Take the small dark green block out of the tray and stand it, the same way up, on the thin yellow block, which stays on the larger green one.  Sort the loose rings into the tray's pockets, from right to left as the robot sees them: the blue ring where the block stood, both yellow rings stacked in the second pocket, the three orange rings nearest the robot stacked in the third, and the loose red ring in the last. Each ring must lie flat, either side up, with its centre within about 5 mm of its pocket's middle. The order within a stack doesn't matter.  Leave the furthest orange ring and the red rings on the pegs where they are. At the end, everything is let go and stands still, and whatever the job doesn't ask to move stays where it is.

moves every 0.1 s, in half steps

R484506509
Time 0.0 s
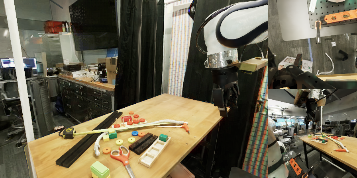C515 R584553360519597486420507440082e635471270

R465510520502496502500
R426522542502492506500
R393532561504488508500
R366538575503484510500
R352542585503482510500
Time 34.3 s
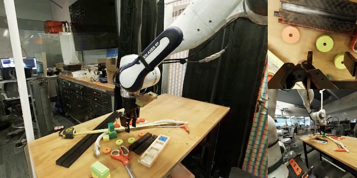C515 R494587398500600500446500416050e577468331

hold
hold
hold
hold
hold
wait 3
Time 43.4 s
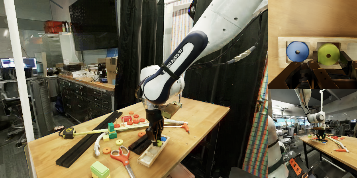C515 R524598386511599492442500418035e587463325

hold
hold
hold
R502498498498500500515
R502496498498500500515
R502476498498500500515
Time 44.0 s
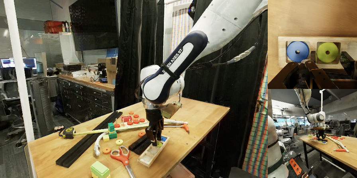C515 R524598386511599492442500419046e587463325

R502458498498500500509
R500422506500504500500
R497390514502508500500
R488388547504516502500
R478400577504522504500
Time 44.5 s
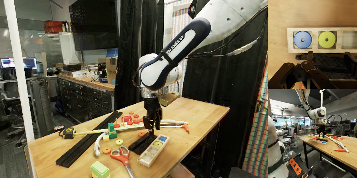C515 R522587389510599492440500420050e590461323

R466436612506530504500
R457470640506538504500
R446498657504542502500
R438514665504546502500
R431518671504546502500
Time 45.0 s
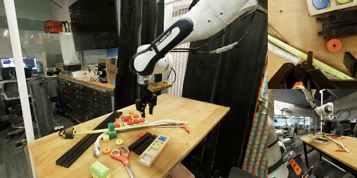C515 R514577416503600497422500438050e584466333

R429516673504546502500
R432512667504540502500
R434510661504536502500
R441516639504528502500
R448522620502522500500
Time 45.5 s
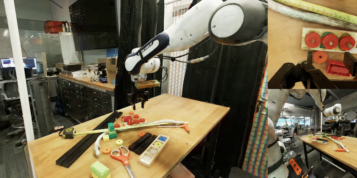C515 R504579443499600499410499457050e573480349

R462532582500514498500
R473536553500508498500
R483526529
R489512515
R494500510
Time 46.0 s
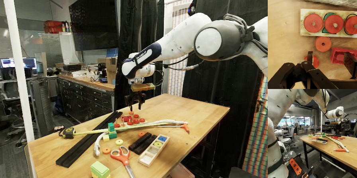C515 R500585451499600499408499461050e568489356

R496494506
R498494504
R500496502
hold
hold
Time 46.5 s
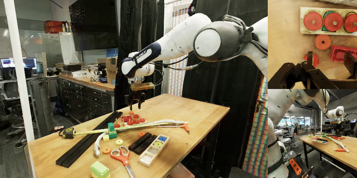C515 R500584452499600499408499462050e568490356

hold
hold
hold
hold
hold
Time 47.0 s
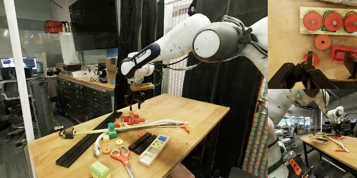C515 R500585452500600500408500462050e567490356

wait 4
R502508496500502500500
R504518492
R507534488
R507548484
R507554484
R503556488
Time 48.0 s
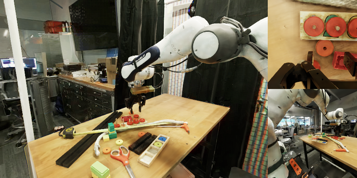C515 R501590450501600498407500463050e567491357

R502548492
R500542494
R498536498
R496532502
R496528502
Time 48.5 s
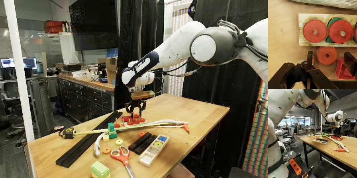C515 R501597450501600498407500463050e566493357

R496528502
R496524502
R496520502
R496516500
R496512500
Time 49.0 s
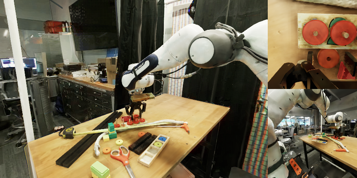C515 R501600450501600498407501463050e565494358

R496508500
R496506500
R496506500
R498506498
R500504496
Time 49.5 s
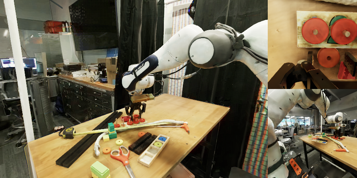C515 R501601451500600500407500463050e565494358

R500500494
R500498494
R500494496
R500494496
R502494496
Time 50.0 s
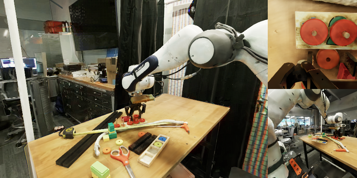C515 R500602450500600500407500463050e565494358

R502494498
R504496498
hold
hold
hold
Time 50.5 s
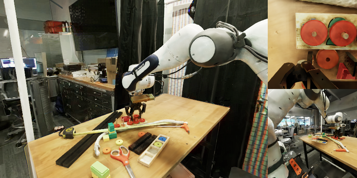C515 R501601450500600500407500463050e565493358

hold
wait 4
R498500500500502500460
R500500500500502500460
R500500500500502500460
R500500500500502500463
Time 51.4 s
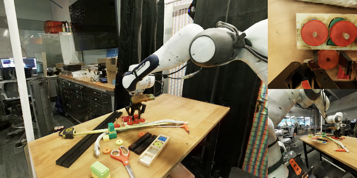C515 R501601450500600500407500463035e565493358

R500500500500500500465
R500500500500500500465
R500500500500500500465
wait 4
R500482500
R500464500
R502426494500498500490
R505394484498496498490
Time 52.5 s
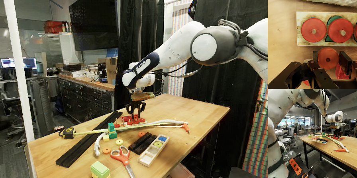C515 R500596450499600500407499463035e567491356

R514388451496490496490
R522394421496482494490
R534432376494472492490
R546468342495462490490
R557494319493454490490
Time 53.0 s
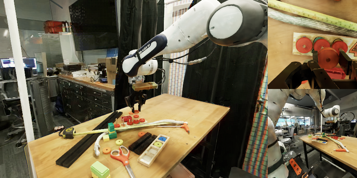C515 R502581434501600496412499453035e573478346

R563504313495450490490
R565506315496450492490
R565504317496450492490
R565502321498450494490
R563500323498452494490
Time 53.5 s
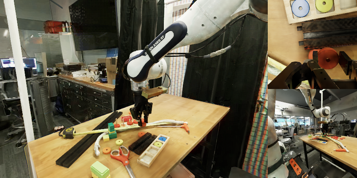C515 R510583399508599490427499431035e582466331

R558510339500458496490
R553520352502464498490
R543540396504474500490
R533554434504482500490
R521556471506488502490
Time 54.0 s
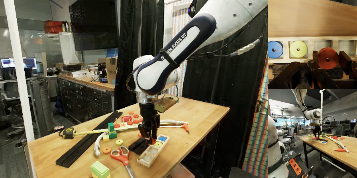C515 R518589374512599489439499421035e590461319

R510550497504492502490
R504532508504494502490
R495518514504494500490
R493510518504494500490
R491506518504494500490
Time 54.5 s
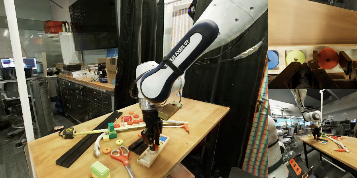C515 R519594372511599490439499421035e590461319

R491506518504494500490
R491506518504494500490
R493506516502494500490
R493504512
R494502510
